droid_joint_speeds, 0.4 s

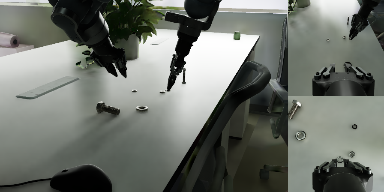R joints 23 49 -83 108 128 -25 51, 445 -99 32, 28 11 -95, 35 -94 -1, 19. L joints -37 -44 98 -76 -63 -7 51, 519 120 119, -1 -70 -71, -100 1 0, 27. Camera 101 953 355, 36 -88 -31, -92 -38 0

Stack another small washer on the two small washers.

[0.12, -0.09, -0.15, -0.01, -0.04, -0.03, -0.15, 0.87, 0.00, 0.00, 0.00, 0.00, 0.00, 0.00, 0.00, 0.74]
